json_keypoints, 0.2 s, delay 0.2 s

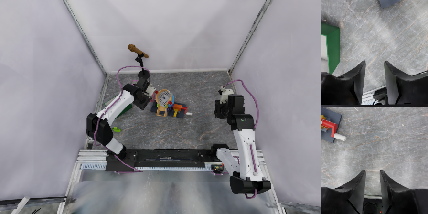R 213 -296 238, 71 5 -70, 8 -100 1, 27. L 289 171 169, 31 -7 -95, -60 -79 -13, 32. Camera -173 0 971, 50 5 -87, 1 -100 -5
{"right": {"points": [127.2, -301.4, 322.1, 210.8, -272.6, 237.7, 214.4, -319.0, 238.2]}, "left": {"points": [252.2, 179.6, 283.2, 273.6, 150.6, 165.9, 304.5, 191.5, 172.8]}}

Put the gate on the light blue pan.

{"right": {"points": [127.3, -301.5, 322.3, 210.9, -272.5, 237.8, 214.5, -319.4, 238.4]}, "left": {"points": [237.0, 219.7, 269.4, 252.2, 189.9, 151.3, 280.9, 232.8, 155.5]}}
